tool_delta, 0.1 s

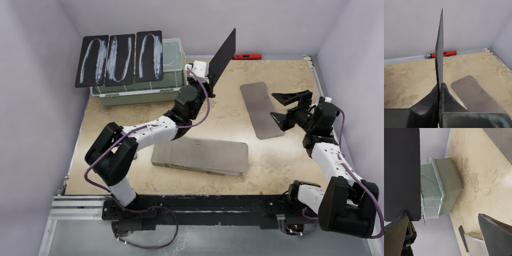R 291 770 513, -38 28 88, 14 96 -25, 92. L 50 694 588, 38 -6 92, 90 -20 -39, 2. Camera 966, -2 88 48, 100 3 0

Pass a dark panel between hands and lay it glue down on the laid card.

R492422519527497499501 L496535499498494434498
